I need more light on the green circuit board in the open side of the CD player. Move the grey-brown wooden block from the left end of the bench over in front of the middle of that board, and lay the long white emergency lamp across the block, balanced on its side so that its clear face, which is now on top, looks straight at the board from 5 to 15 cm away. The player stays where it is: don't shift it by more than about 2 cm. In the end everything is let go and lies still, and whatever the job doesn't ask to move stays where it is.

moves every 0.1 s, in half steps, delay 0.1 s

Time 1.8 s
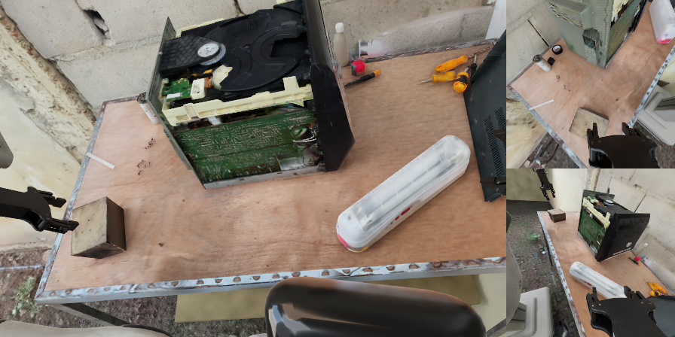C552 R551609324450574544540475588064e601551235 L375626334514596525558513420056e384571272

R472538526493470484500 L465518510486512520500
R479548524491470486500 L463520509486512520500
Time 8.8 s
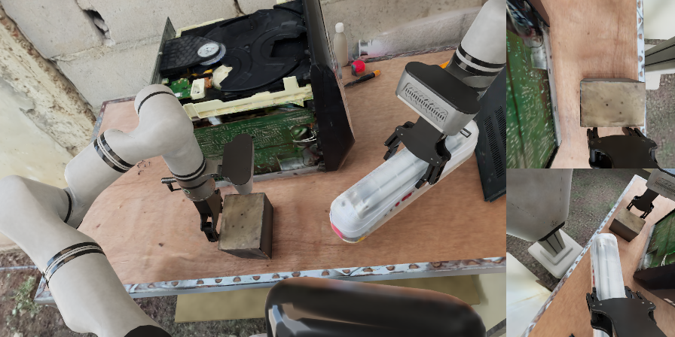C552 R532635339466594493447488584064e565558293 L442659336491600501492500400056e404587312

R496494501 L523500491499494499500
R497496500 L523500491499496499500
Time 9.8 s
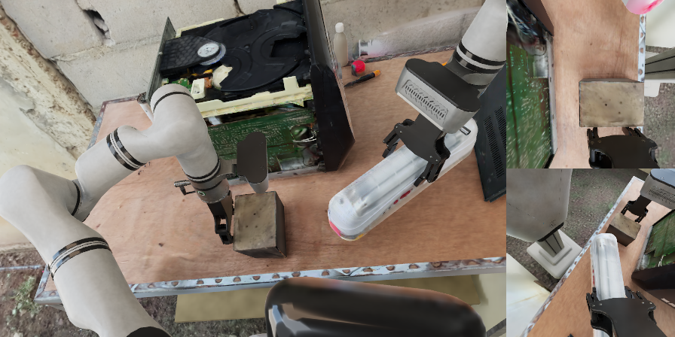C552 R532634340466594493447487584064e565558293 L448659334492600501498500400056e407585314

L504500499
L504500499
L504500499
L504500499
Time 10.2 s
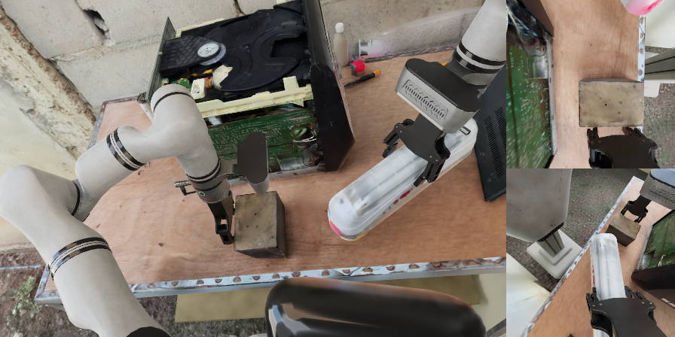C552 R532634340466594493447487584064e565558293 L448659334492600501498500400056e407585314

hold
hold
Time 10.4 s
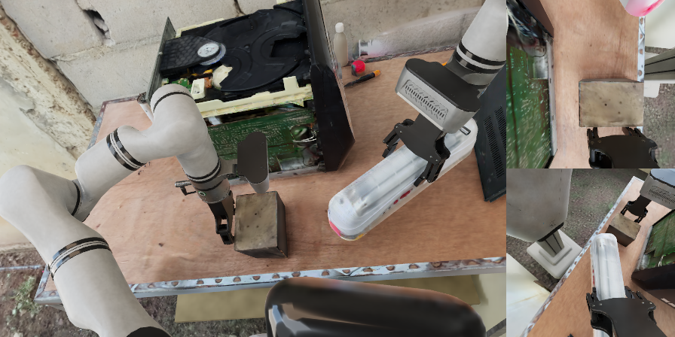C552 R532634340466594493447487584064e565558293 L448659334493600500498500400056e407585314

R483500497500504500490 L493498499500498494507
R467500496500508500490 L484498499501498490507
R445500496501512499490 L467498499503496489505
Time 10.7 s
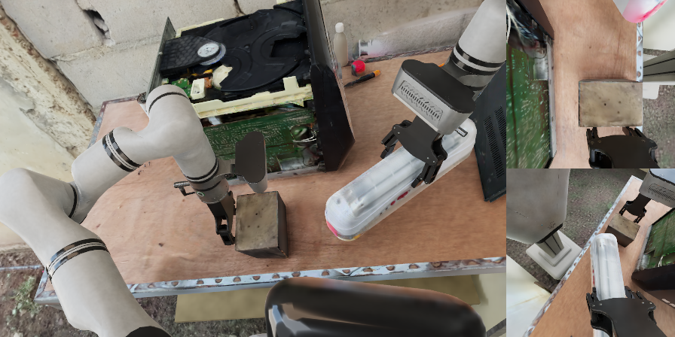C552 R528634339466594494450488586064e563556292 L448659334497600501498501400061e404586312

R431500496501514499490 L458498497506494486500
R428500493503514500490 L453496499504492484500
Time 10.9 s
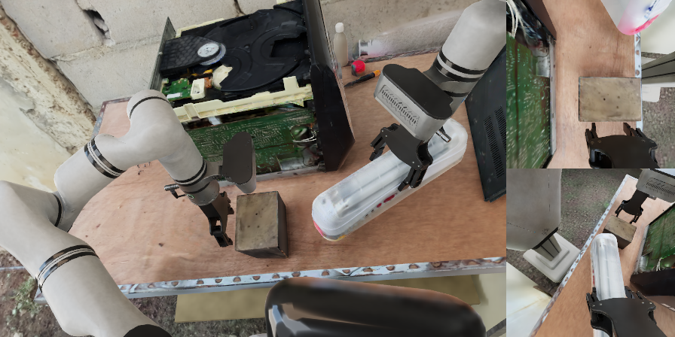C552 R522634338466594496455488589064e561554290 L445658334503600503499503400062e398585307

R429502495500514500490 L452496497503492483500
R429500495500514500490 L449498497504492482500
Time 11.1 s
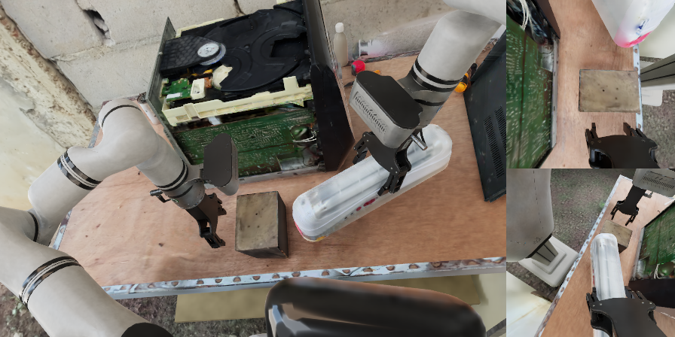C552 R515634337466594497461488591064e558552289 L441657334510599504501504400062e392585299

R425502496503514500490 L445498496504490482500
R449502495501508499490 L459500496501492487500
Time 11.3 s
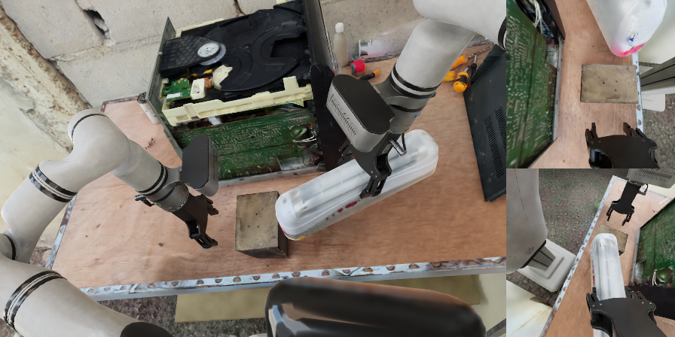C552 R507634337465594500466488593064e554551288 L437657333518598506503506400062e387585292

R449502497501508499490 L462500496503492486500
R441504497501514499490 L459496496504494482500
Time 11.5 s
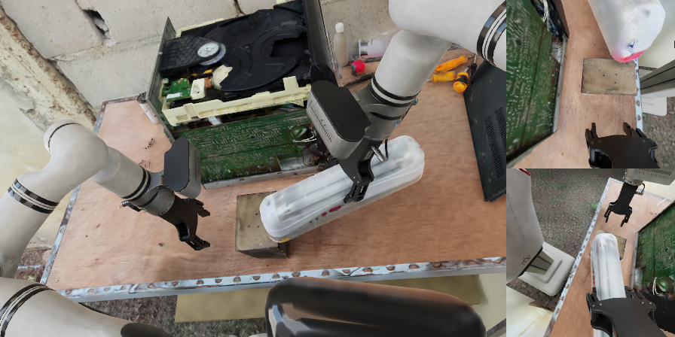C552 R503634336466594501470488594064e551551287 L435656334523597508504508400062e384586286

R426504495503514500490 L445500493503490483500
R448504496501510501490 L460502495501492487500
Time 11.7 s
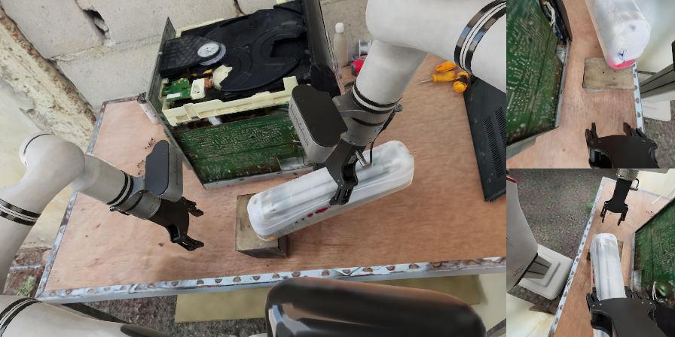C552 R495634336466594503475488596064e548550286 L429656334529595511507509401062e381587280

R449504497501510499490 L467502493501494484500e489528463
R443504497500514497490 L469498494503494480500
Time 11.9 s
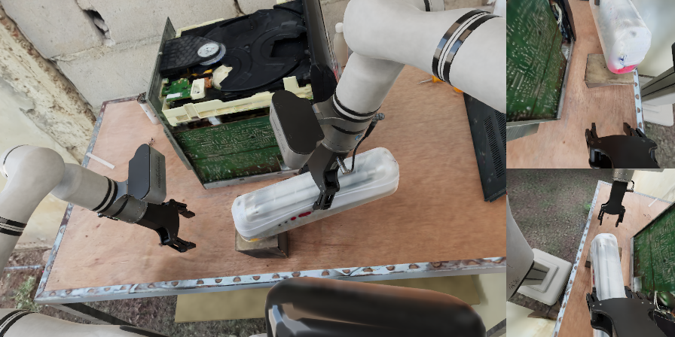C552 R491634335466594504480488597064e544550285 L427655334535593513509510401062e380590275

R426502495503514500490 L460500492503492480500
R449504497503510500490 L472500492501494487500
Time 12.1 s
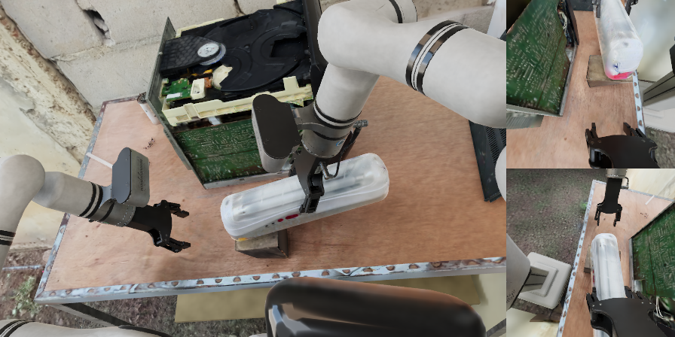C552 R483634334466594506485488598064e540551284 L423655333541590515512511401062e379593272

R449504497501508499490 L482500493500494486500
R441504500501514499490 L487496496503496480500
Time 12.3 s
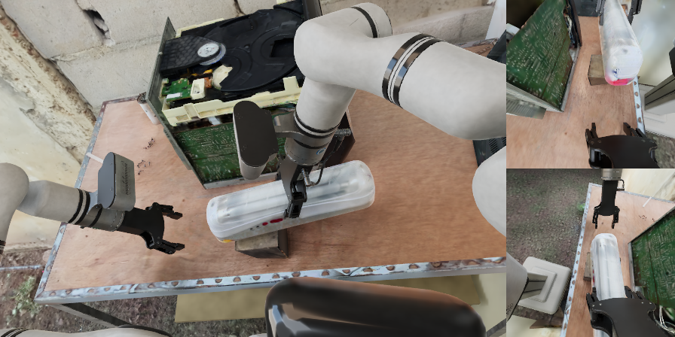C552 R478634334466594508489488599064e535552283 L421655333545588517514512402062e379595269

R428506496503514500490 L483498494503494477500
R455506497501508499490 L490500493501496484500
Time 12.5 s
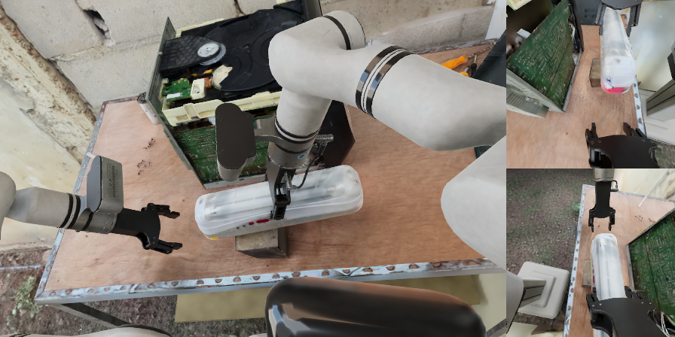C552 R471634333467594510495488599064e531554283 L420654333552583519517512402062e378598267

R463512500501506499490 L497498492503494480500
R462520502501510499490 L504492493507494470500
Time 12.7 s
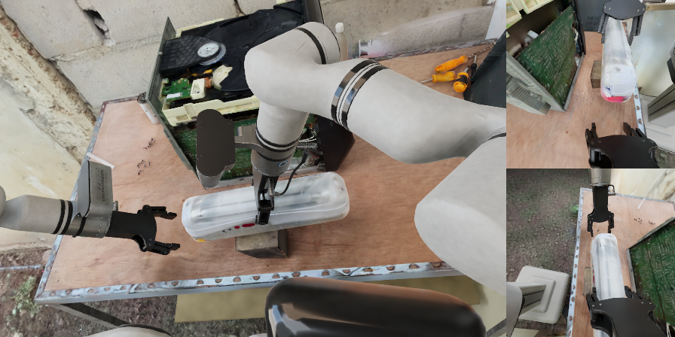C552 R467635333467594510497488599064e527556282 L420653333557579521519513403062e378601265

R470524502501506499490 L503494492505490466500
R487524504 L504492493505490463500
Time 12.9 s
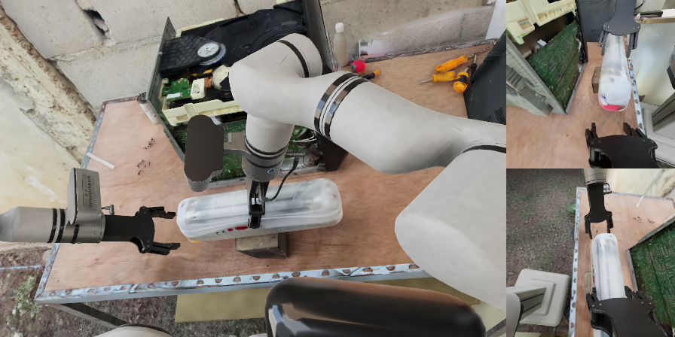C552 R463637332467594511499488599064e525558282 L420652333565571526524513404062e379605263

R501518507 L504492493507492465500
R503510508 L504492493507492465500
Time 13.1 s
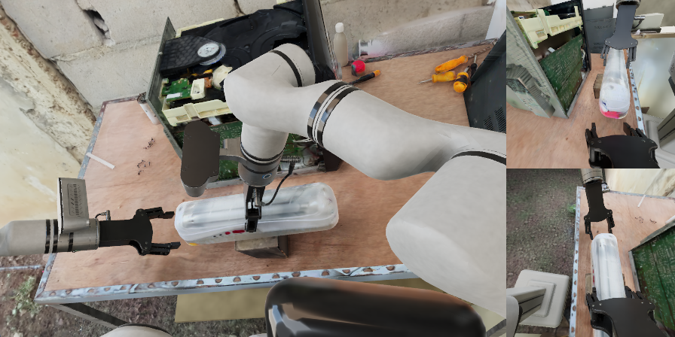C552 R463639332467594511500488599064e524558282 L420651332573561530528512405062e380609261

R503506508503502500514 L506490491507492465500
R504506507 L504492493507492465500
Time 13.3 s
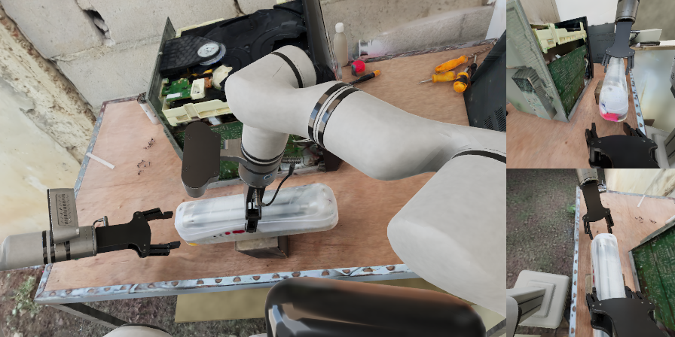C552 R463639332467594511500488599064e524558282 L421650332579550534533512406062e381614259

R504500507 L506490494507494465500
R504496507 L508490494507494465500
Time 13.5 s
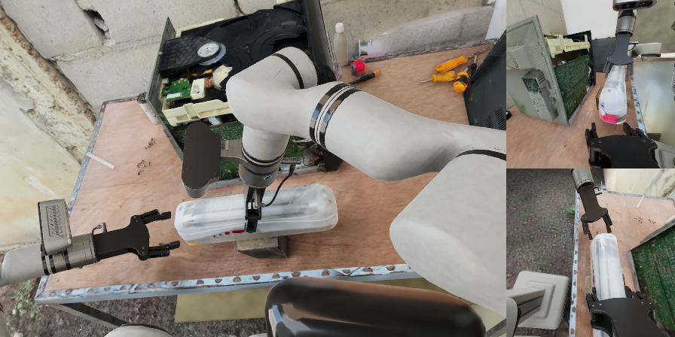C552 R463638332467594512500488599064e525558282 L421649332584539538537510408062e382618259

R506480506503502503500 L508488494508494463500
R509470506503502508500 L507490493507492462500
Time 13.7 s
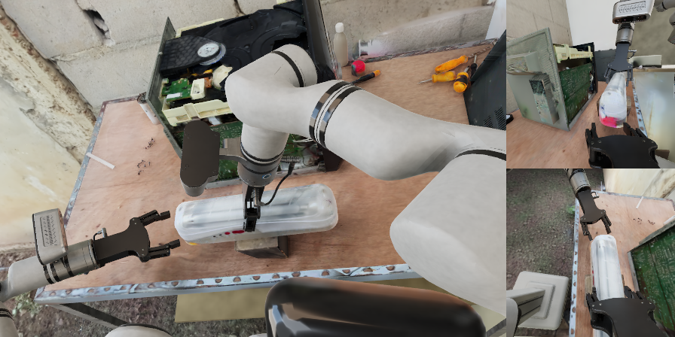C552 R463637332466593512501487599064e526556281 L421648332587527541541508409062e384622259

R517462506504502521500 L508490494507494465500
R524464504504502530500 L508488494508494466500
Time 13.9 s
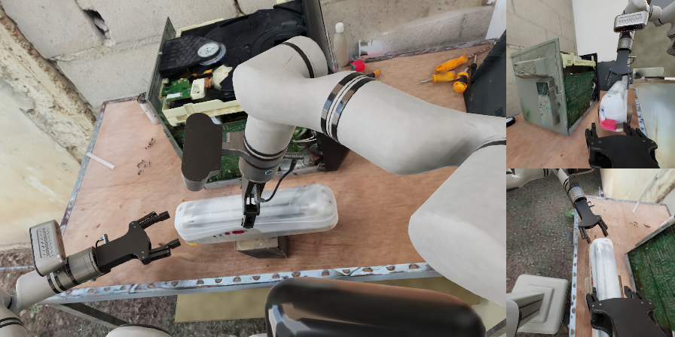C552 R463633331459590513501487599064e531552280 L421647331588514545545505411062e386627260

R540472505502498535500 L510488496507496470500
R550484507500492537500 L513492496506500475500
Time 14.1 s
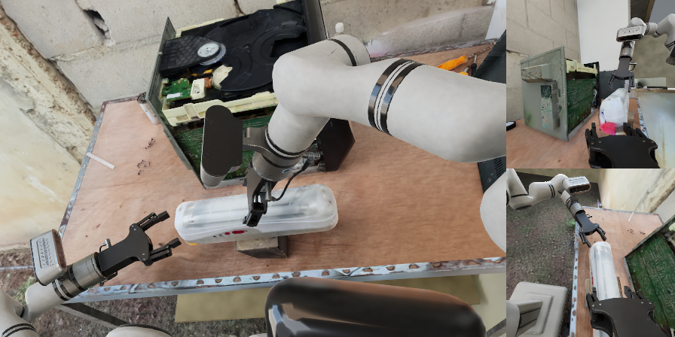C552 R465629331447584513501486599064e542547281 L422645331588503547547502412062e388630261

R564498507499492535500 L517494497504506484500
R564502504497490537500 L520498497500508492500
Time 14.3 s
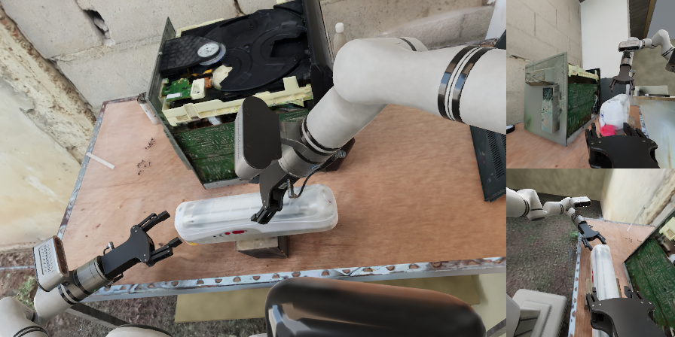C552 R471628331436576510498485599064e556548283 L423645331588496547547501412062e389631263

R565506503497490537500 L520500497500510497500
R566510504496490535500 L520502497500510500500
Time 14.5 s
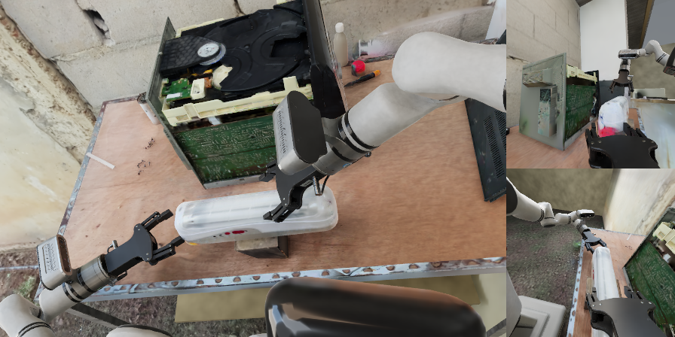C552 R476627330426567506494485599064e568552286 L425644331589495545545500411062e389632265

R565512503496500533500 L517502497499510501500
R562514497494508531500 L510502496499506501500
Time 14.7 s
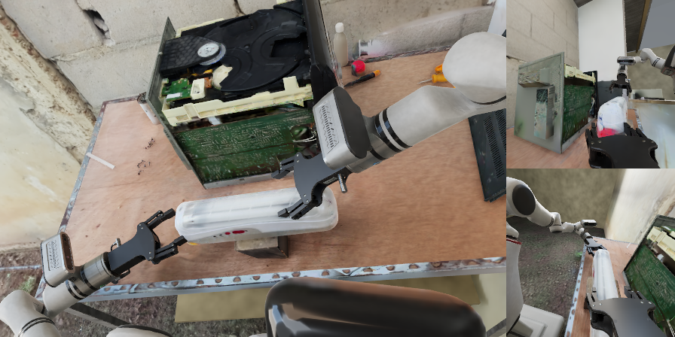C552 R482627331418557504494484599064e580558288 L426644331590495542542501409062e390632266

R558512495496518530500 L507504496
R555512501494526528500 L504504496e492488500
